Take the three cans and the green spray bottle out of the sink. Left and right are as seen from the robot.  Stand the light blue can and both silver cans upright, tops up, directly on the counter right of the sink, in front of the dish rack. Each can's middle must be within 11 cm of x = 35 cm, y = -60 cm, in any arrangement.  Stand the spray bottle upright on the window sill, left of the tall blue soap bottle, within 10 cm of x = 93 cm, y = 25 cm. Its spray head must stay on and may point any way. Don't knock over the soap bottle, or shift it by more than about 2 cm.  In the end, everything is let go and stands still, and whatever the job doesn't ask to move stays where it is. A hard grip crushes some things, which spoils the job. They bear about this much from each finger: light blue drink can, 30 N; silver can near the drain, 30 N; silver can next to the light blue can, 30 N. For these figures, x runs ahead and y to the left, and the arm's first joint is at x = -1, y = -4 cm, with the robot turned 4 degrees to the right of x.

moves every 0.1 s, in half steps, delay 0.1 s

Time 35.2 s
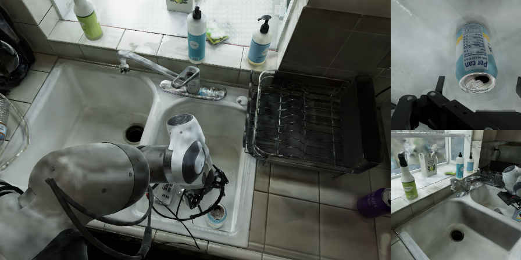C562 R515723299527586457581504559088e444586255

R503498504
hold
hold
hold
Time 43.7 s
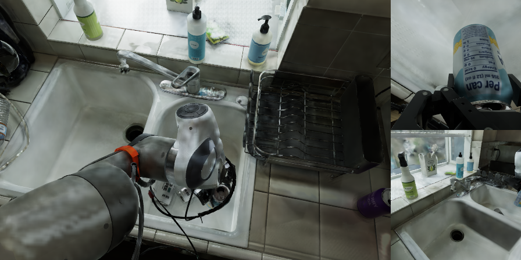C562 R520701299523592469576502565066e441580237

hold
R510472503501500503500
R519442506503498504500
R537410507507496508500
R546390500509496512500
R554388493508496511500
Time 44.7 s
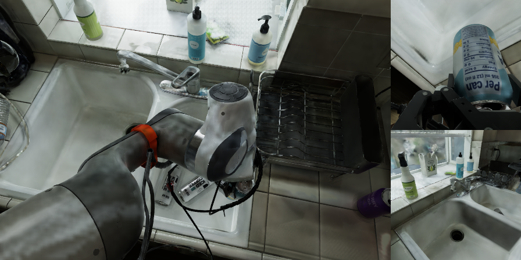C562 R534679301519595477574501568066e441580234

R579466477492502498500
R583478477489504499500
R588486477488504498500
R590492477488506498500
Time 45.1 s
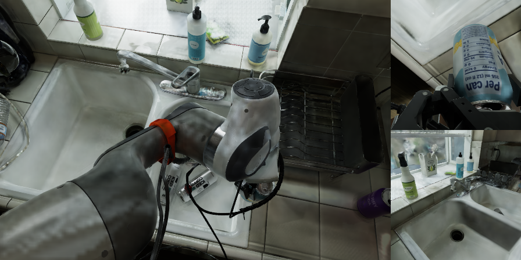C562 R546674298521595476574500568066e444581237

R592496478489506496500
R593500476489506496500
R593502476490504497500
R595504477491504495500
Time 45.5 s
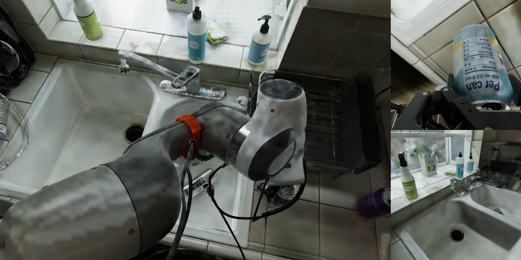C562 R559674294523593472575501566066e449584244

R597506478491504495500
R597508481492504493500
R599512482492504493500
R601514482492504493500
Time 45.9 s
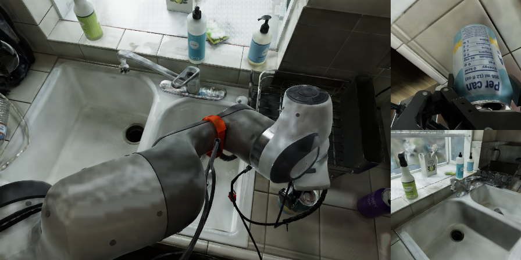C562 R572675291524592469576502565066e455588251

R601516482492502493500
R601518482492502493500
R599520482492502493500
R573512488494502494500
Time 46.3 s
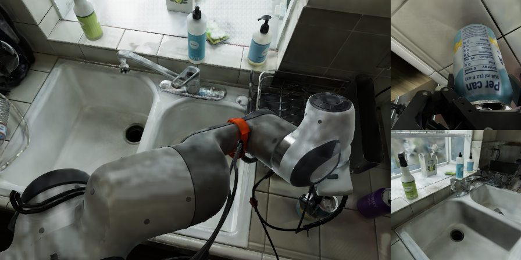C562 R585679287526590466577502564066e462594257

R566514488494502494500
R559512492496502495500
R557512492496502495500
R544506495
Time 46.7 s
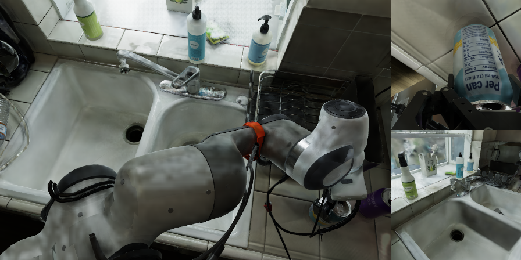C562 R594683285527589464577502564066e468600261

R537510495
R529510498
R523510499
R522510498
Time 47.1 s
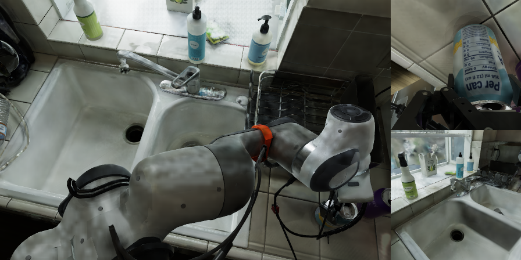C562 R599686284528589463577502563066e471604263

R519508499499502497500
R519508499
R517506498
R515508497
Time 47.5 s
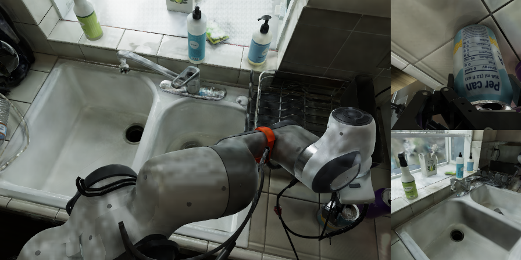C562 R601688284528588463578502563066e473606263

R512508500
R507508499
R504508500
R504508500
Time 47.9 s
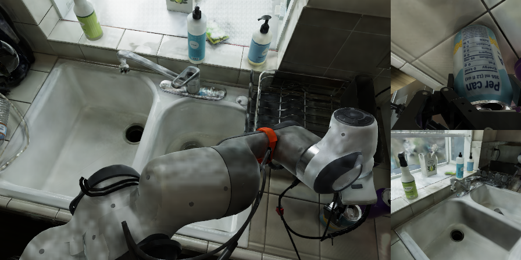C562 R602688284529588462578502563066e474607264

R504508502
R504508502
R502508501
R502508501
R500508500
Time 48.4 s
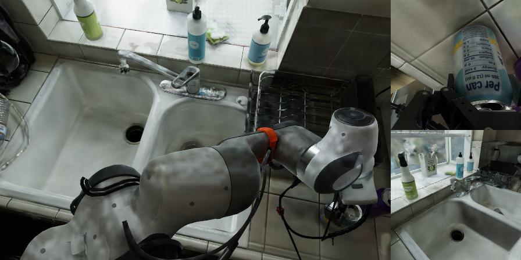C562 R603688284529588462578501563066e474607264

R500508500498500499522
R500508500498500499522
R500506500498500499520
R500498500501500498510
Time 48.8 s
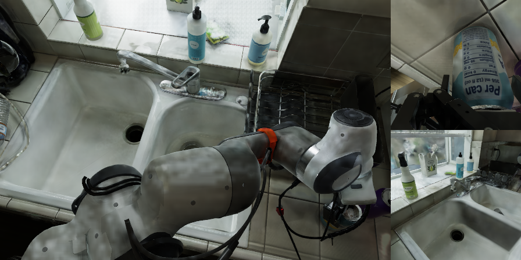C562 R603689284529588462578502563083e474608264

R500488500
R498484499
R496486498
R495488497
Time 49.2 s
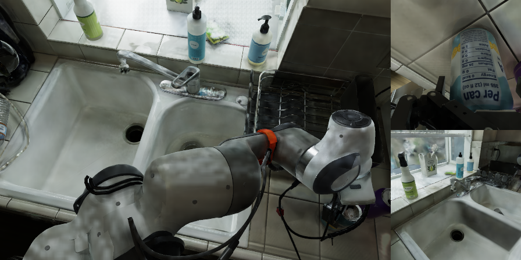C562 R603690284529588462577502563088e475608264

R494490499
R495496497
R493500496
R481486506499498502500
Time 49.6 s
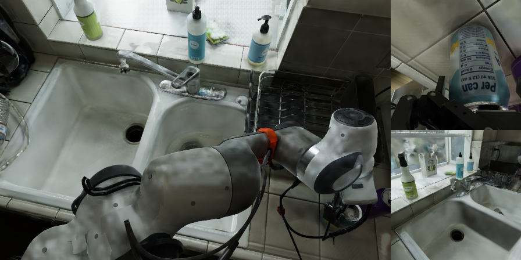C562 R604688284530588463577500563088e474607264

R469468515498494504500
R445460525497482505500
R425460532497470510500
R407472531498460512500
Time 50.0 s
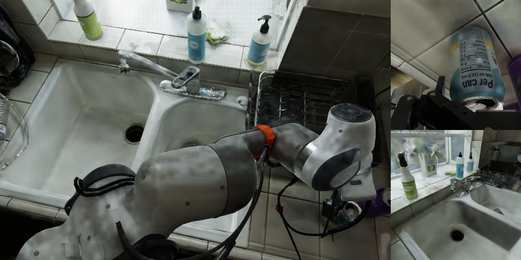C562 R601685287531588464575500566088e472604263

R400484529497454514500
R398498524498450512500
R398508519499446513500
R399516518499446513500
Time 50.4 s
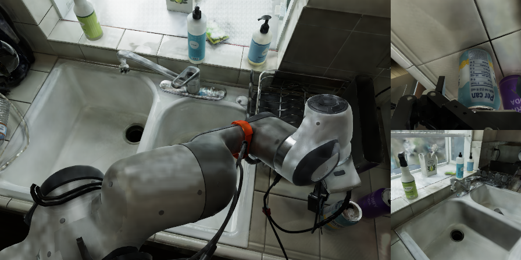C562 R588682293532590470560505580088e463596258

R400520516499446513500
R403520515498446512500
R404522516499446511500
R404522516499446511500
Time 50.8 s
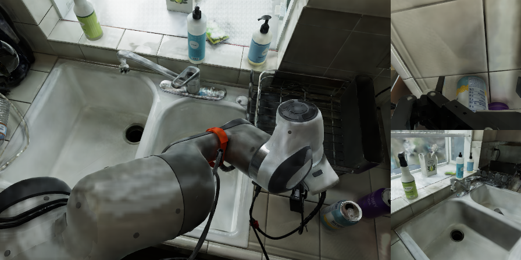C562 R575685297532592478538509592088e456589251

R407522515500446512500
R408522513500448512500
R410522514499448511500
R410524514500452509500
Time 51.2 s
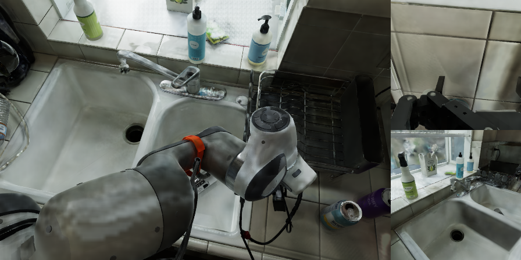C562 R561689300531594486514510599088e450584245

R411526517500454509500
R413530516501458507500
R418532516501462507500
R421538518501468507488
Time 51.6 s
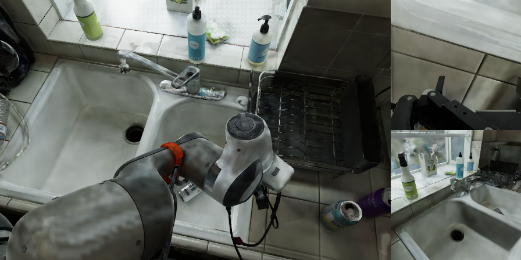C562 R548694304529596492492510599088e446582240

R425542520500470504488
R430546523500474504491
R432550524500474504500
R436552524499476502500
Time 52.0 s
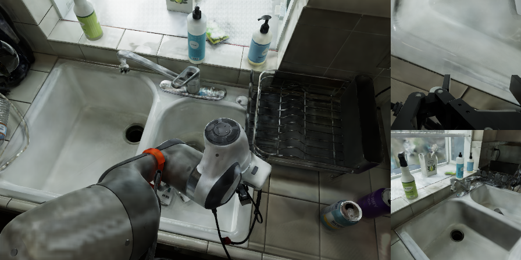C562 R535700307526596496479510597076e443581238

R439554524499476502500
R443554526499476502500
R445556525499476502500
R449558527499476502500
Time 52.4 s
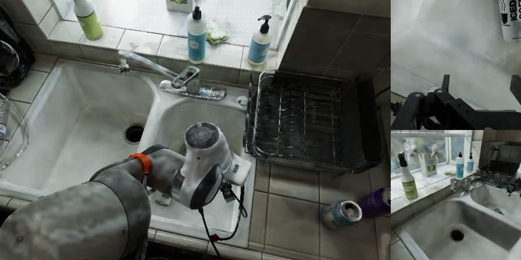C562 R524708311524597499468509594077e443581239

R451564528496476503500
R451568530496476503500
R453570531496474503500
R455572532496476503500
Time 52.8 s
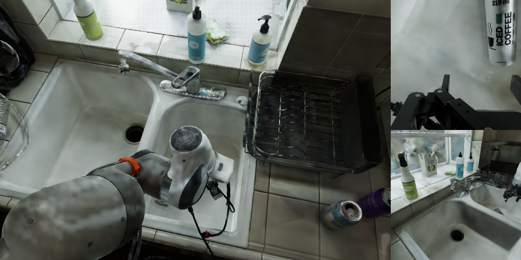C562 R514716315522597501458509590077e443582242

R455572532498476504500
R475554525499482502500
R479552522499484502500
R484548521499486502500
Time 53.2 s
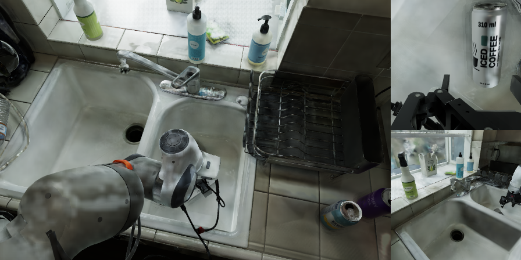C562 R506725319521598502449509586077e444583247

R482548520499486502500
R489540517499490502500
R494538515500492500500
R499536515500492500500
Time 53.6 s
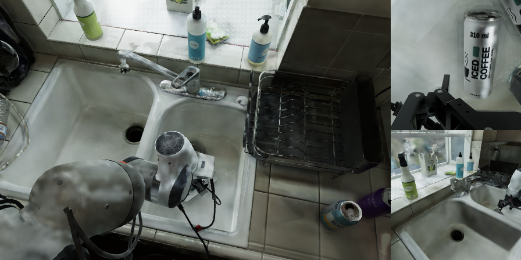C562 R502730320520598503445509583077e445585251

R501534514500492500500
R502534513498494499500
R505532512498494499500
R505530512498494499500
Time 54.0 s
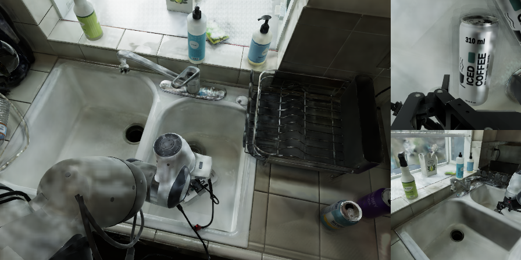C562 R500734321519598503443508582077e446586254

R507528513498494499500
R508526514
R511522513
R514516512
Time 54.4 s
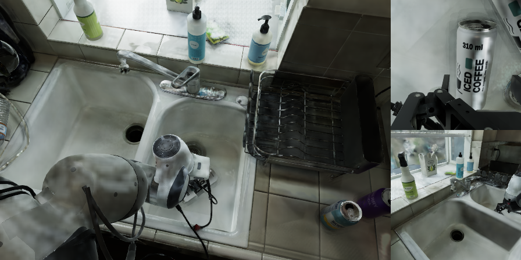C562 R499736321519598503442508581077e446587256

R514512512
R516510513
R516510513
R516510513
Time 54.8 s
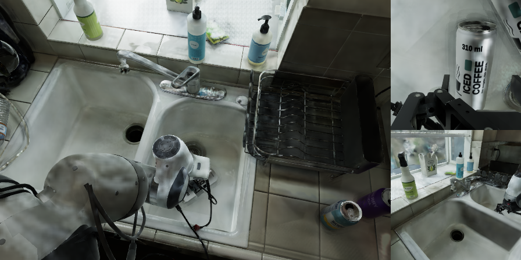C562 R499737322519598503442508581077e446588257

R515510510
R512508507
R508506502
R505502498
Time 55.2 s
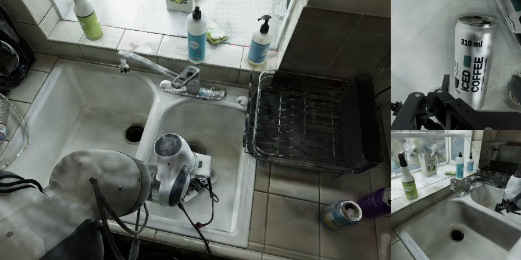C562 R500738323519598503441509580077e447589258

hold
R499496497
R498496499
R496496498
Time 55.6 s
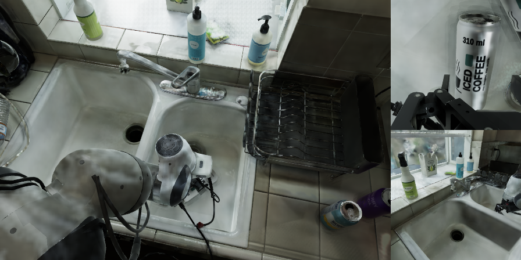C562 R501738323520598503440510580077e447589259

R496496498
R498496499
R499496497
R499496497
R499496497
R498496499
R496496498
R496498498
R497498496
R496500495
R496500495
R497500496
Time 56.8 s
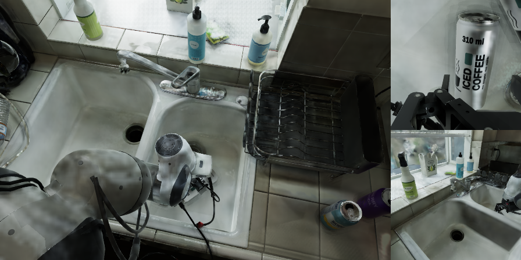C562 R501738323520598503440509580077e447589259

hold
hold
hold
R505518503499502502500
R508534507498504504500
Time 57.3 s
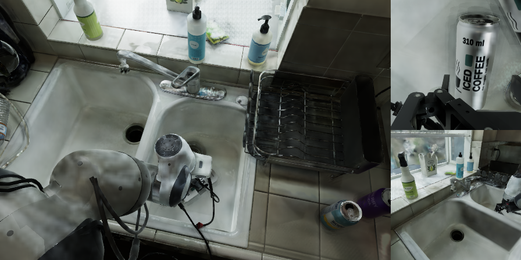C562 R501738323520598503441509580077e447589259

R510548508
R513560509
R517566514
R521568516
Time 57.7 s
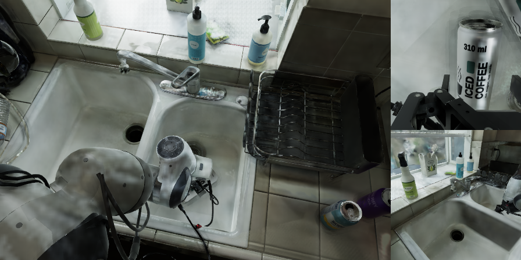C562 R501742322518598502442509581077e448591261

R522566519
R520564518
R517554519
R515546518
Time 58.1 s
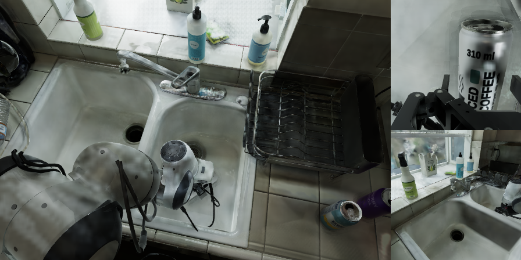C562 R502749322518598501442510581077e451595266

R514534517
R511524517
R509518516
R507516516
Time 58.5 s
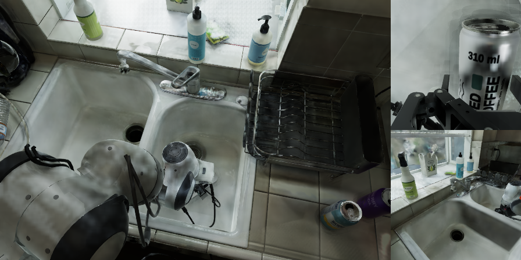C562 R503752322518598501442510581077e452597269

R508516514
R507516513
R508516511502498501481
R505512507502498501481
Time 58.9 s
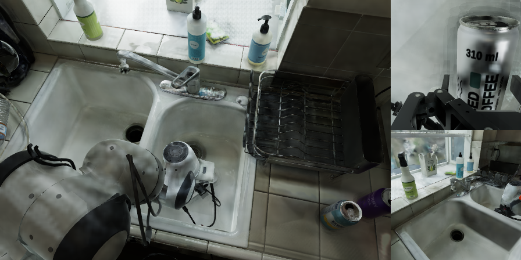C562 R503752323518598502442509581076e453597269

R504508505500500500483
R502502501500500500494
hold
hold
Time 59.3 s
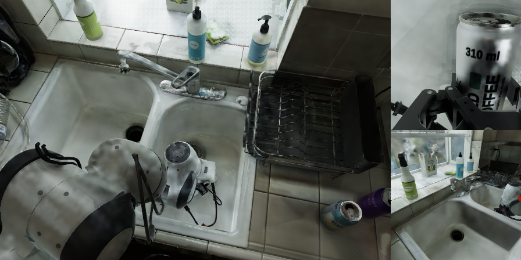C562 R504754324518598503442509581058e454599270

R496500498
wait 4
R498482495494494499500
R502462492488490498500
R511426481478478495500
R522388473473468492500
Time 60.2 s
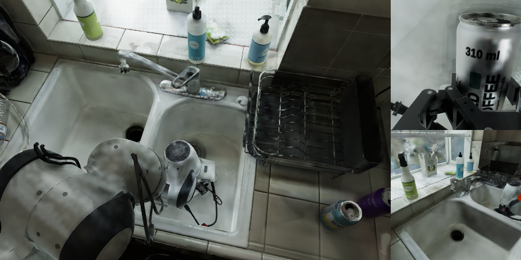C562 R504753324518598500439511579058e453598269

R535360465469462490500
R541348459467460489500
R545348452466460488500
R546352450467460486500
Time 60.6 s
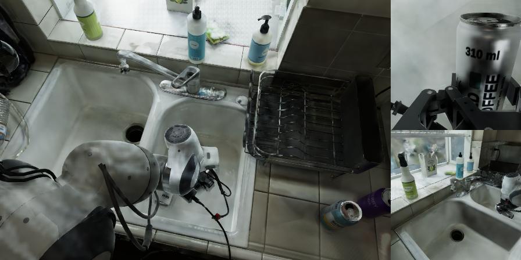C562 R508738321522597489427524564058e449591262

R533394461476470489500
R520432472486482492500
R511464481491492495500
R507482483493496496500
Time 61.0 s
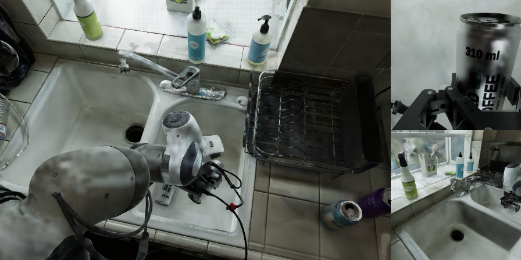C562 R513724317527595483420532550058e445586253

R506486485496498495500
R507486488496498495500
R506486489
R502488492
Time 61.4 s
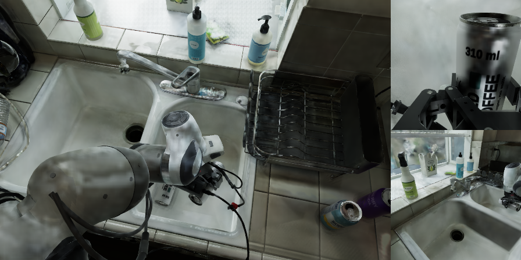C562 R513723316528594481419534547058e445586253

R500490496
R498494499
R496498498
hold
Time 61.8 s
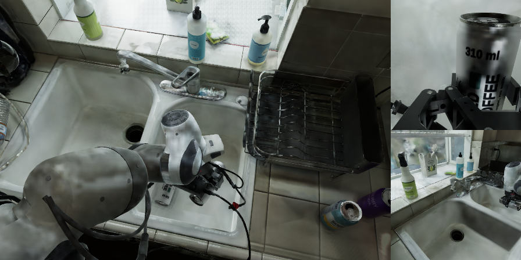C562 R514721315529594481419535547058e444585252

hold
hold
hold
hold
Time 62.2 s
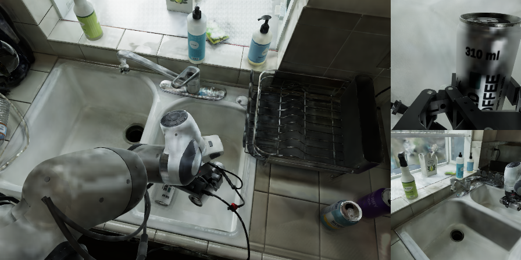C562 R513722315529594480419535548058e444585251

hold
R511474492491492500500
R523450483483484498500
R537418475474472497500
R548398471468464496500
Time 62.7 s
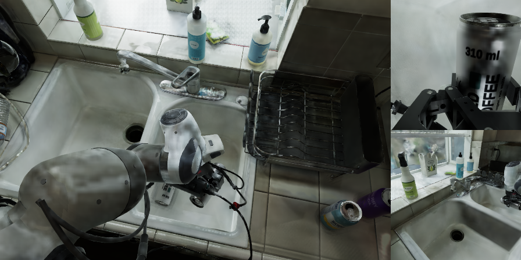C562 R515719313531592477418538543058e444584250

R552390467466458495500
R556392465466456495500
R557402463465456497500
R560408462462458498500
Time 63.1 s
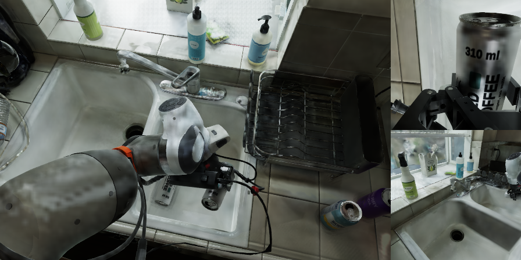C562 R522703307540586469414547520058e441582244

R561418463462460498500
R562424466462462499500
R565434465460464498500
R568438464457466499500
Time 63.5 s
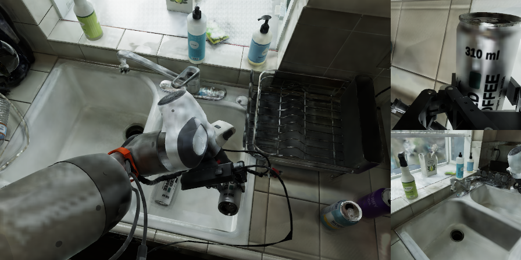C562 R530690301549578462414551495058e440580239

R573446463454466500500
R576450462454468500500
R579460461452470501500
R580466462450470500500
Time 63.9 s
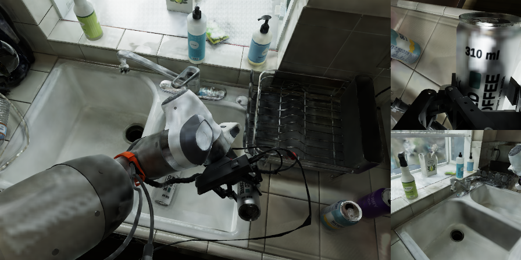C562 R540681294558568454418550470058e440580238

R585478462448472499500
R586488463447472501500
R588498464447474501500
R591502463447476501500
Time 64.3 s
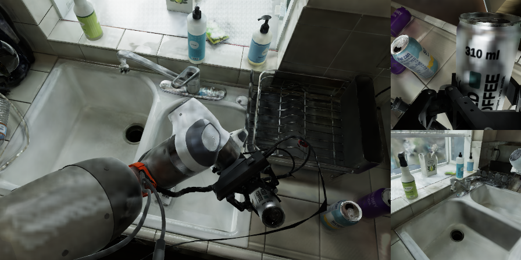C562 R551676287567554448426542448058e442581240

R591508463445476500500
R592512462445476500500
R591520463445476500500
R591528463447478501500
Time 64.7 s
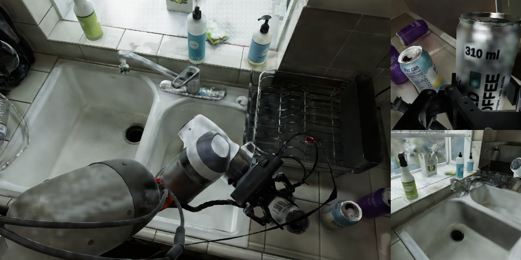C562 R563675279575538445435529430058e445583244

R567528478462484502500
R560536483467486502500
R557536488470486504500
R557538488470486504500
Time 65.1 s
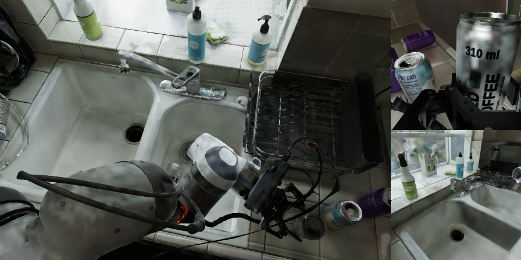C562 R572677274580524445441516421058e449585249

R546534491478490506500
R539540496483492506500
R531540501487494507500
R530540503487494507500
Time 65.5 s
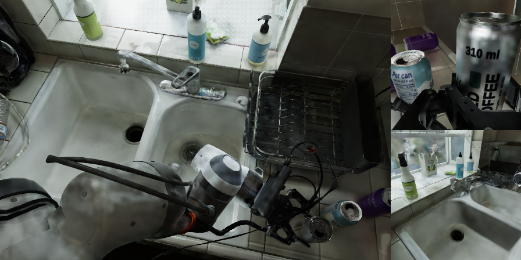C562 R577680271583518447445508417058e452587252

R529540502490496506500
R527540501492496507500
R527540501493496505500
R527540501493496505500
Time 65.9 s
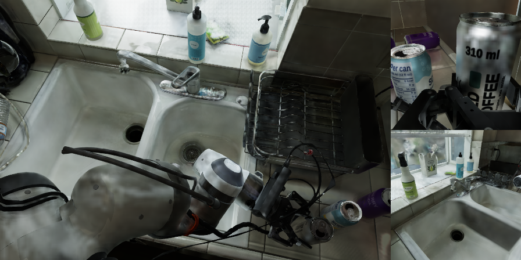C562 R578682270584515448447503415058e453589254

R525538500495496504500
R522534501497498505500
R519530503
R518526505
